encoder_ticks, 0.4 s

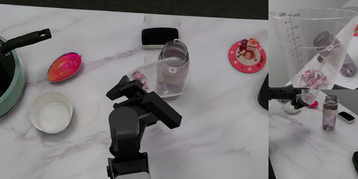R joints -8 74 34 29 25 46, 394 -102 181, 82 -55 -17, -51 -56 -65, 71. Camera -59 40 1066, 45 -14 -88, -30 -95 0
1952,2893,2436,2379,2333,2576,71

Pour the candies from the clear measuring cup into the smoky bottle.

1972,3042,2621,2399,2400,2801,67
